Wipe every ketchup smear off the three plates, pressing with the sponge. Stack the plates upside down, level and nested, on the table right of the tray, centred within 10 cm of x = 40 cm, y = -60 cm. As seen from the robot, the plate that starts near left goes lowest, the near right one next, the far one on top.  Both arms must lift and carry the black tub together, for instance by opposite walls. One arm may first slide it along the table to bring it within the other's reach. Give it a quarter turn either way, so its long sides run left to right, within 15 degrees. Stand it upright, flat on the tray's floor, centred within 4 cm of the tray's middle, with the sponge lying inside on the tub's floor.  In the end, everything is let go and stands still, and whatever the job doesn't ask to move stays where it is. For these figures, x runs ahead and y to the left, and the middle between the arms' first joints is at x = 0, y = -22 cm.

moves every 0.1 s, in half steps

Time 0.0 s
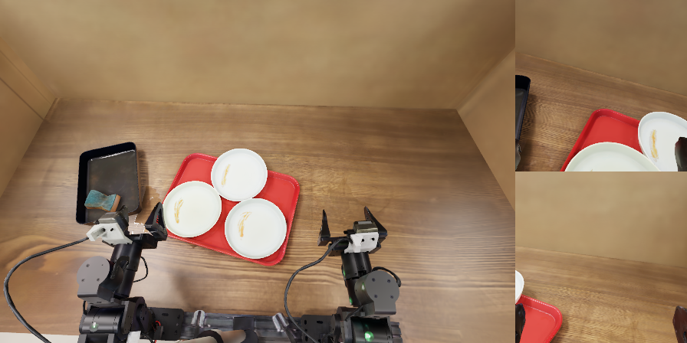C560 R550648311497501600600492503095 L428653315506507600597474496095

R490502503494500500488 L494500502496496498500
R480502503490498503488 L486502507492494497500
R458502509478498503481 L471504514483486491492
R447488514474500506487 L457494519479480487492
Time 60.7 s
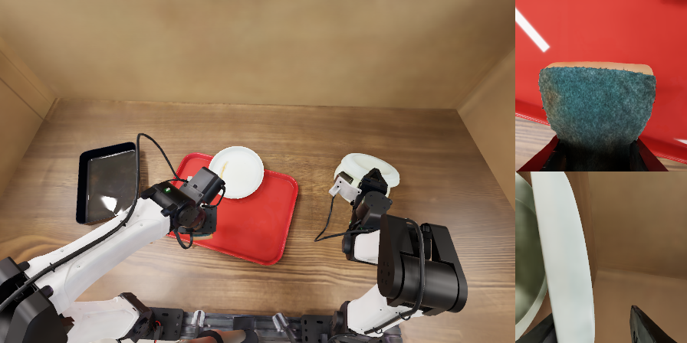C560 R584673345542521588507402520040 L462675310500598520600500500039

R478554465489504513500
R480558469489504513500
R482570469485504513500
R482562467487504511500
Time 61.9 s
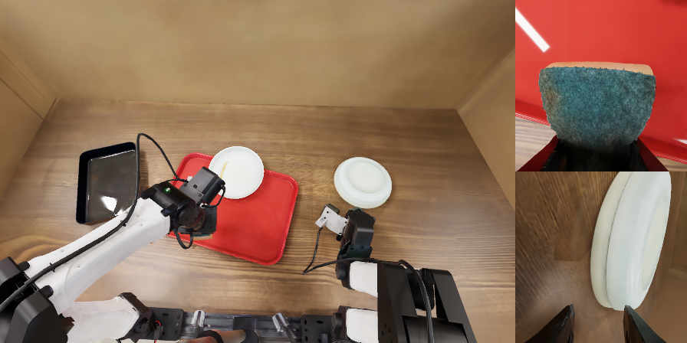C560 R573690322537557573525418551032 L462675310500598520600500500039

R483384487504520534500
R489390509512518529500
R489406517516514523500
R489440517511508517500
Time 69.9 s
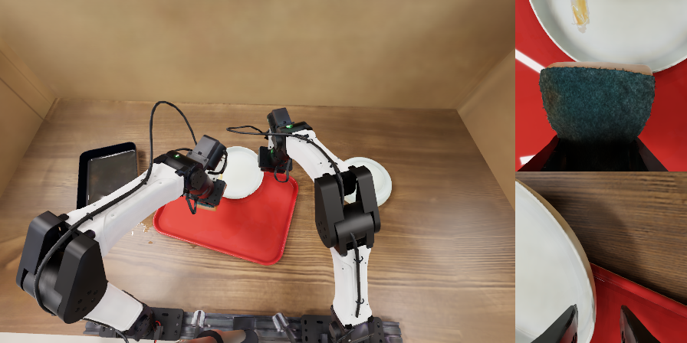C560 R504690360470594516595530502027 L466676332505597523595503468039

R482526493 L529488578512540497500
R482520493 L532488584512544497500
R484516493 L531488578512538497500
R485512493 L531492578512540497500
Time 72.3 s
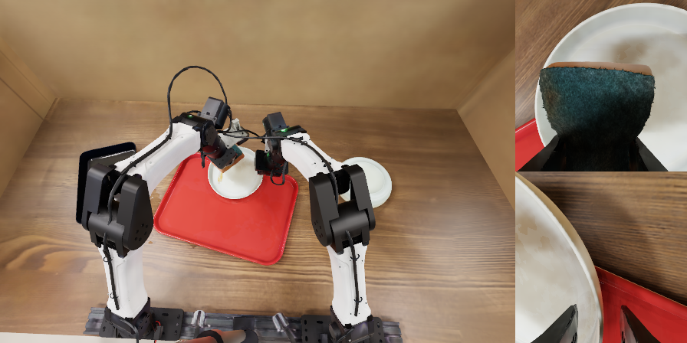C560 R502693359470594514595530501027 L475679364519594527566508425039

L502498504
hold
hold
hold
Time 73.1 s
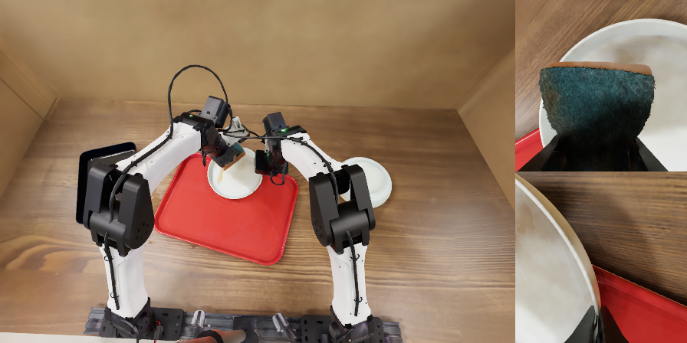C560 R502693359470594514595530501003 L476679366521593530566509426039

R506502502 L493572488494500502500
R506502502 L489582481490500503500
R506502502 L491574479490498503500
R506502502 L491562479492496503500
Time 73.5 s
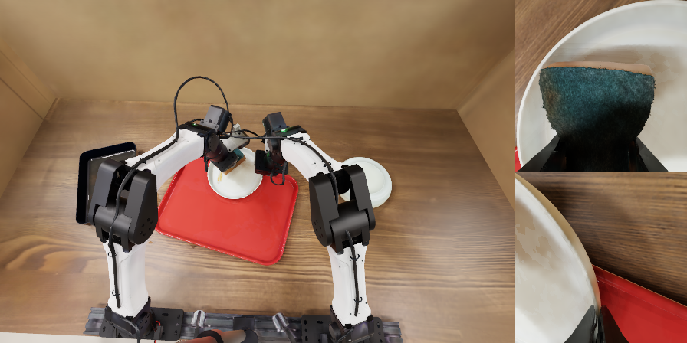C560 R502693359470594514595530501003 L476688366521593529566509426039

R506502502 L491550479492486501500
R506502502 L488542477492476499500
R504502500 L486534475492460497500
L484530471490450495500
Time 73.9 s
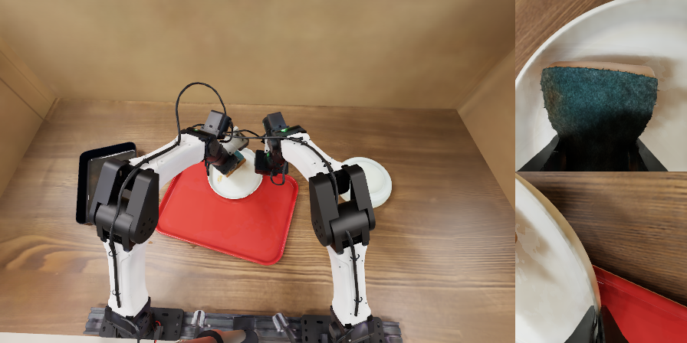C560 R502693359470594514595530502003 L476691366521593531574506432039

L482526467490444495500
L480524463488438497500
L475526462488436499500
L475528460488434499500
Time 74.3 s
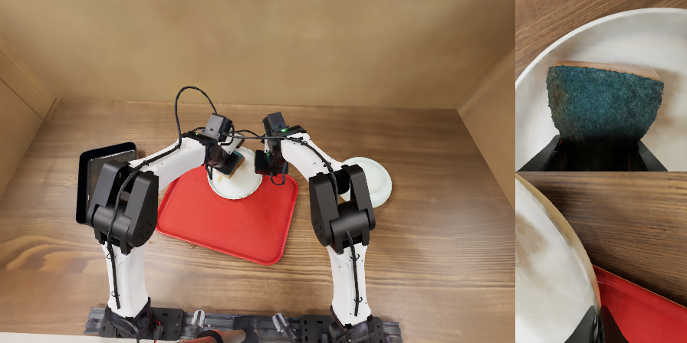C560 R502693359470594514595530503003 L476691366519592534588500452039

L473530458488432499500
L473534456486432497500
L475536456488434499500
L477536455488436499500
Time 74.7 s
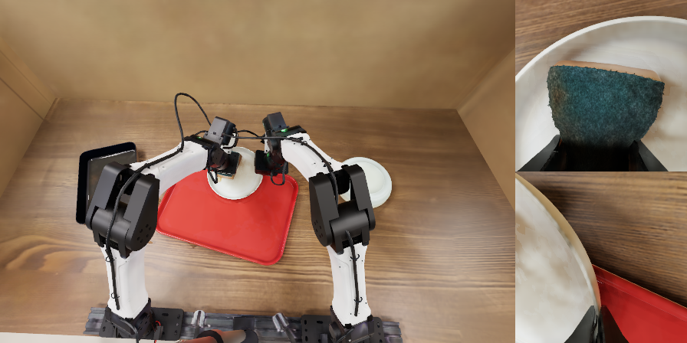C560 R502693359470594514595530503003 L476691365513592538598495479039

L477538453486446501500
L477538455486456501500
L477530455486470505500
L479522457486480507500
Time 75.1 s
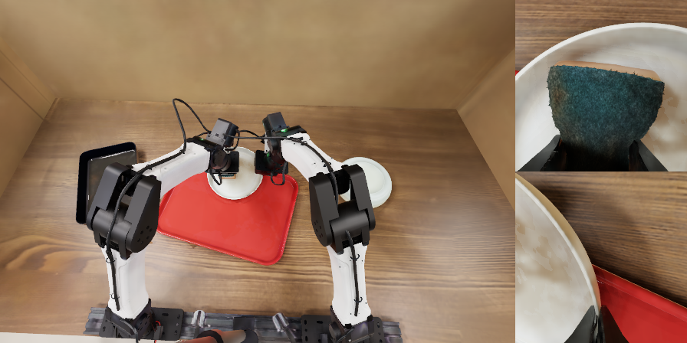C560 R502693359470594514595530503003 L475691364510592539600491496039

L481496457488486507500
L481470461490490507500
L478442467492492507500
L481414485502494504500
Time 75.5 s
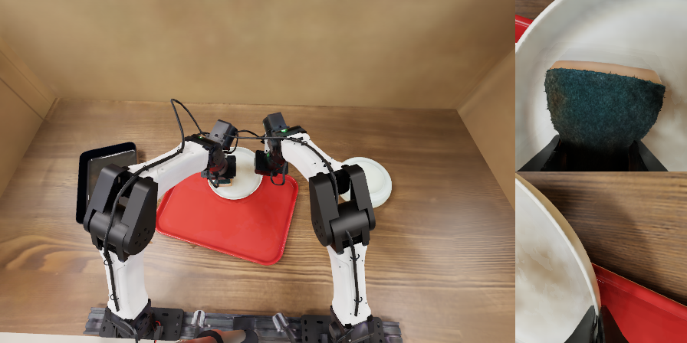C560 R501693358469594514595531502003 L472691357505596528600495500039

L490406503512496499500
L472402506516496499500
L446412502512496499500
L438426498510498501500
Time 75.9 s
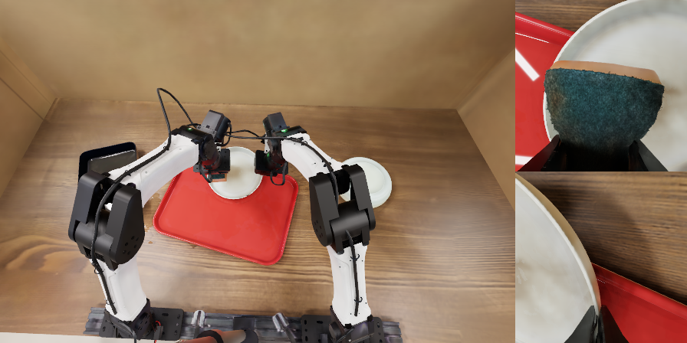C560 R501693358469594514595531502003 L467680357505595530600495502039

L436442496510500501500
L443460488506502502500
L444478478
L450490475
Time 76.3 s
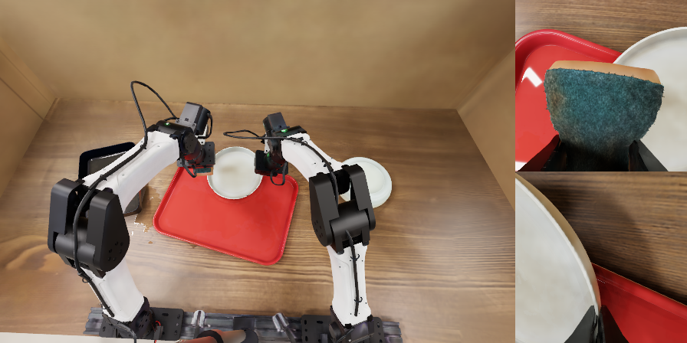C560 R501693358469594514595531502003 L458674359504594534600494503039

L460492475
L472490476
L476488478
L479488479
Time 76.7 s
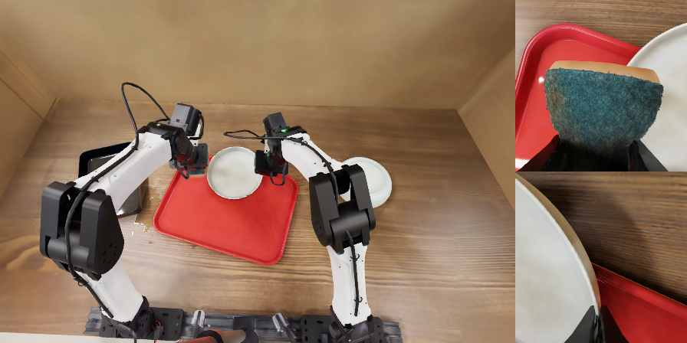C560 R501693358469594514595531502003 L454675357504594533600495502039

L477488482
L477490482
L477490482
L481490481
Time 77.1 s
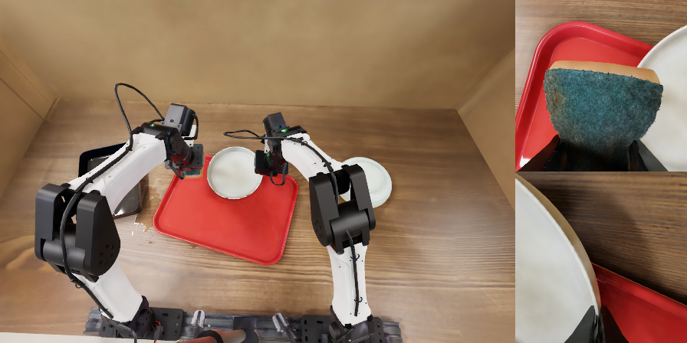C560 R501693358469594514595531502003 L451675357504595532600495502039

L487490483
L493490484
L495490486
L495490486
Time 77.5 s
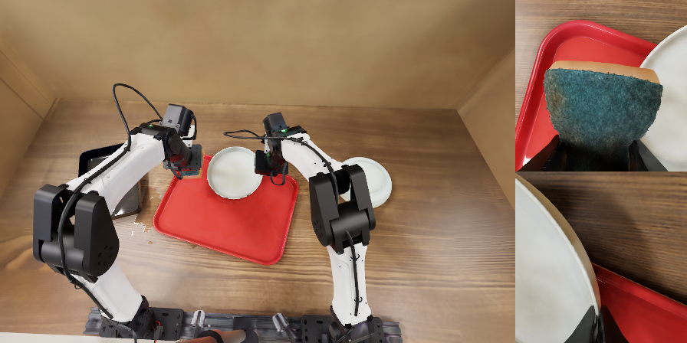C560 R501693358469594514595531502003 L450674356504595532600495502039

L495490486
L495490490
L498494494
L498500496
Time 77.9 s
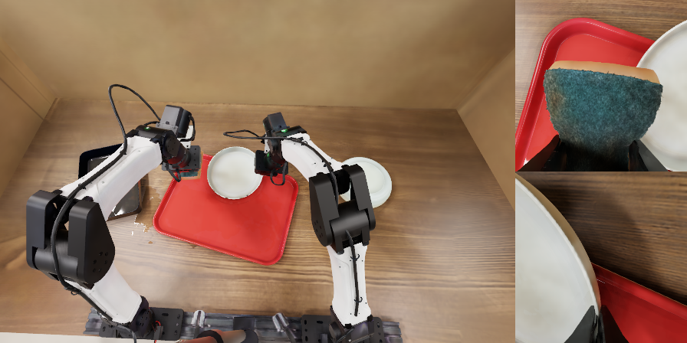C560 R501693358469594514595531502003 L450673355505594533600494502039

hold
hold
hold
hold
R500490500 L484494501
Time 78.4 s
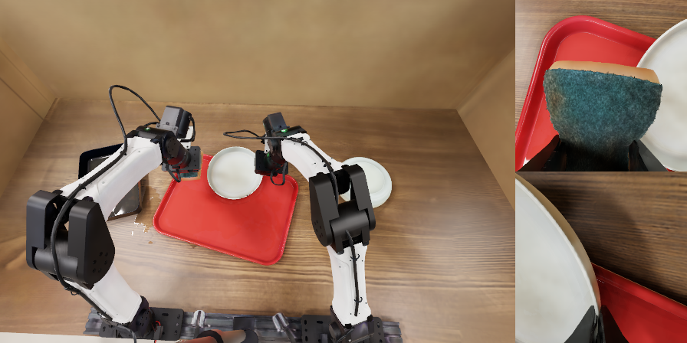C560 R501693358469594514595531502003 L450673355505594533600494501039

R500478500 L468490500500498502500
R498460502 L440484498498494502507
R496442502504500500498 L424482495494494500500
R493428509508500501498 L419482493494494500500
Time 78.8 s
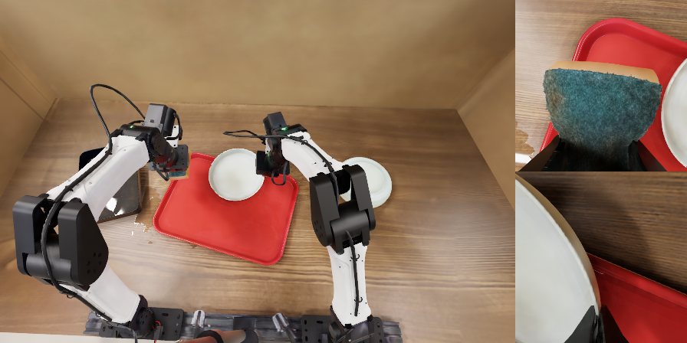C560 R503692356473596510596527500003 L439672354501595532600496506038

R493412515514496499498 L422482499496496500500
R493400520518494497498 L426476501498498498500
R490388525524492496498 L424474503498498498500
R482394527526492502498 L445472510
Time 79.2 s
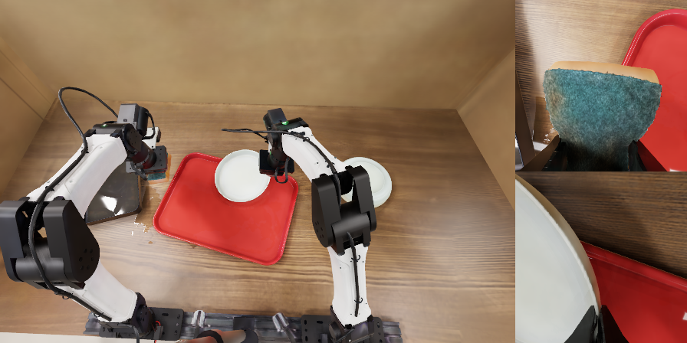C560 R508688355483598509599517500003 L425671352499596527599498511038

R480388527530488500498 L445472514504500498500
R482382523530484498498 L439476510502498498500
R486378523532482494498 L422476509500496498500
R480386523530484500498 L439480512
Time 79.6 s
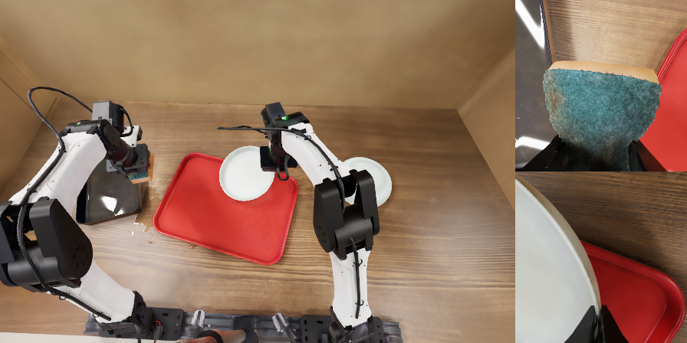C560 R512681356493599514600506505003 L413668351498596527599498515038

R486388523530484498498 L441490512500500498500
R491390519530482496498 L438502508496500498500
R495388518530482492498 L422508507494496498500
R487394519528484498498 L438512508494498498500
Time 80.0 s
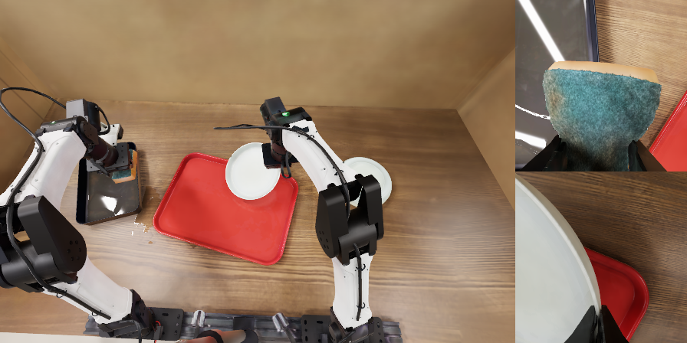C560 R516675356503598519599494511003 L401667351496596527598499519038

R491394519530484498498 L440520508494498496500
R497394516530482494498 L438526508494498496500
R505392512529480490498 L424532507494496496500
R497404508526484496498 L442526508494498496500
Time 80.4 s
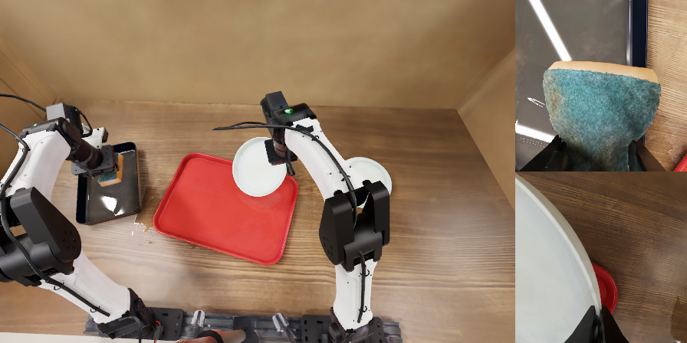C560 R520668357512595527597483516003 L390670350495597524597500523038

R503408508526482492498 L453538509496498496500
R510410503525482488498 L455552511496498496500
R516414501523482486498 L451562511496498496500
R526412502527480482498 L462582507494498496500
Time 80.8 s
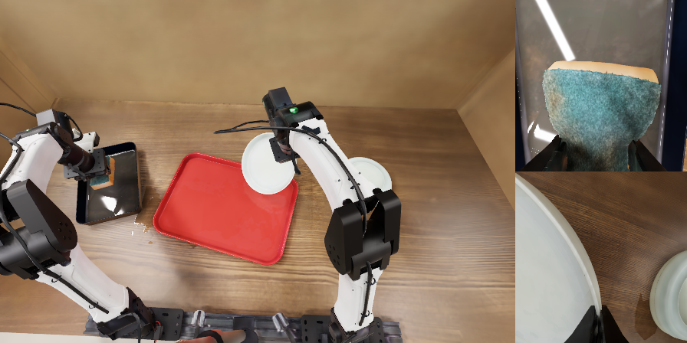C560 R526660358522591535593470520003 L381676351493597524597501525038

R534410504529478478498 L478594505494498496500
R528420504525480484498 L496584496492500495500
R538420503525480480498 L503586488487500493500
R550420505526480476498 L501582492489500493500
